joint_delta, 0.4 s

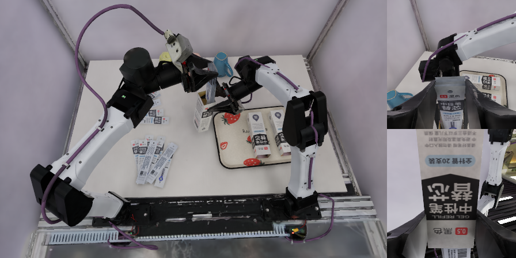R joints 17 123 104 -74 -67 86, 333 -17 228, -31 87 -38, -94 -34 -1, 54. L joints -32 81 77 10 39 1, 315 -15 425, 32 -95 8, -94 -32 -8, 34. Camera -115 39 907, 46 0 -89, -3 -100 -1

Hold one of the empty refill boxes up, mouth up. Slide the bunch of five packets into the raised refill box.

R500500500500500500489 L504536537409495505490
